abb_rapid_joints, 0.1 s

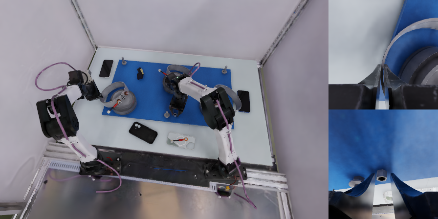R joints 33 125 95 -61 0 52, 309 -67 30, -1 -2 -100, -32 -95 2, 26. L joints 16 103 63 -18 16 -6, 396 374 55, 57 -12 -81, 23 -92 30, 5. Camera -149 -25 937, 47 3 -88, 3 -100 -1
T_ROB_R: MoveAbsJ [32.5,125.1,95.0,-60.6,0.1,52.3], vmax, fine, tool0;
T_ROB_R: g_MoveTo 26.3;
T_ROB_L: MoveAbsJ [16.3,103.4,62.8,-18.1,15.7,-6.3], vmax, fine, tool0;
T_ROB_L: g_MoveTo 4.9;

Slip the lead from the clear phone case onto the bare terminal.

T_ROB_R: MoveAbsJ [31.6,122.1,98.4,-66.0,-0.4,53.9], vmax, fine, tool0;
T_ROB_R: g_MoveTo 25.7;
T_ROB_L: g_MoveTo 0.0;
